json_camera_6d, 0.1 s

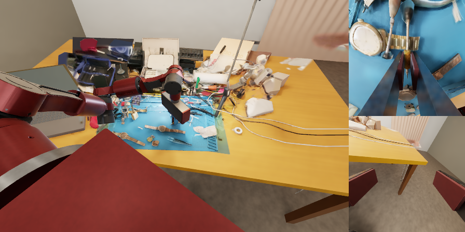R 574 373 430, 57 -34 75, 82 19 -54, 92. L 3 28 832, 0 66 75, 60 60 -53, 9. Base. Head 37 49. Camera 656, 0 -66 -75
{"right": {"position": [0.574, 0.373, 0.430], "rotation": [-0.045, -0.921, -0.387, 0.821, 0.186, -0.539], "gripper": 0.092}, "left": {"position": [0.003, 0.028, 0.832], "rotation": [0.803, -0.447, 0.395, 0.597, 0.602, -0.531], "gripper": 0.009}, "base": [0.000, 0.000, 0.000], "head": [0.649, 0.851]}

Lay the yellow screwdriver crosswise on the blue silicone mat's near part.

{"right": {"position": [0.574, 0.373, 0.430], "rotation": [-0.045, -0.921, -0.387, 0.821, 0.187, -0.540], "gripper": 0.092}, "left": {"position": [0.004, 0.030, 0.829], "rotation": [0.806, -0.445, 0.390, 0.592, 0.600, -0.539], "gripper": 0.002}, "base": [0.000, 0.000, 0.000], "head": [0.647, 0.849]}
